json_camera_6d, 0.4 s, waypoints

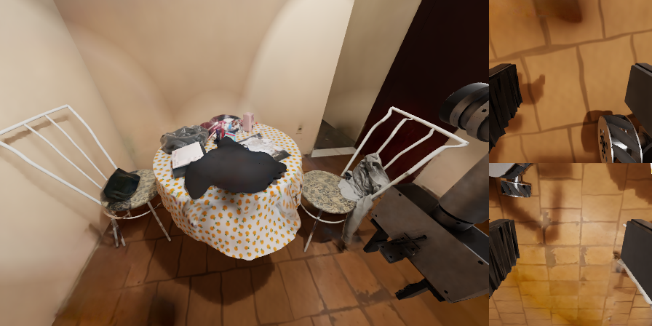R 284 207 328, 0 80 60, -15 -59 79, 72. L -445 700 582, 0 64 77, 100 3 -2, 72. Base. Camera 510, 0 -80 -60
{"right": {"position": [0.284, 0.207, 0.328], "rotation": [-0.989, 0.090, -0.115, -0.146, -0.593, 0.792], "gripper": 0.072}, "left": {"position": [-0.445, 0.700, 0.582], "rotation": [0.040, -0.766, 0.642, 0.999, 0.032, -0.025], "gripper": 0.072}, "base": [0.000, 0.000, 0.000]}

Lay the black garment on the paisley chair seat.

{"right": {"position": [0.284, 0.207, 0.328], "rotation": [-0.989, 0.090, -0.114, -0.145, -0.593, 0.792], "gripper": 0.072}, "left": {"position": [-0.445, 0.700, 0.582], "rotation": [0.041, -0.766, 0.641, 0.999, 0.032, -0.025], "gripper": 0.072}, "base": [0.017, -0.011, 0.025]}
